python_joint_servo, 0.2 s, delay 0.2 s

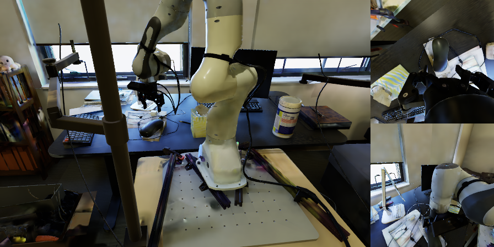R joints 27 8 8 -144 -6 152 75, 384 270 143, 2 -2 -100, 55 83 -1, 87. Camera -666 205 628, 87 -9 -48, -11 -99 0
arm.servo_j([0.478, 0.133, 0.134, -2.512, -0.104, 2.654, 1.310])
arm.gripper.move(0.087)

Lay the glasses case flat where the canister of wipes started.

arm.servo_j([0.473, 0.171, 0.144, -2.481, -0.072, 2.658, 1.293])
arm.gripper.move(0.088)
